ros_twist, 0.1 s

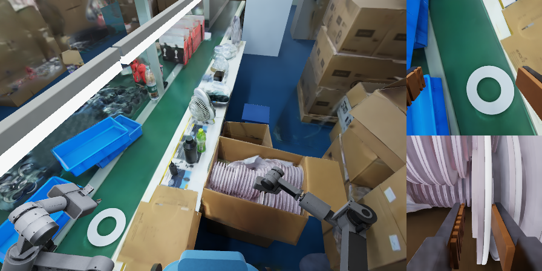R 502 -304 36, 17 0 -98, -24 -97 -4, 19. L 305 494 349, 57 -1 -82, -49 -81 -34, 68. Camera -43 10 1081, 69 4 -72, 3 -100 -2

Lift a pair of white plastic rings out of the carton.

right_twist: {linear: {x: -0.002, y: -0.005, z: -0.027}, angular: {x: 0.00, y: 0.00, z: 0.00}}
right_gripper: {position: 0.017}
left_twist: {linear: {x: 0.000, y: 0.000, z: 0.000}, angular: {x: 0.00, y: 0.00, z: 0.00}}
left_gripper: {position: 0.068}
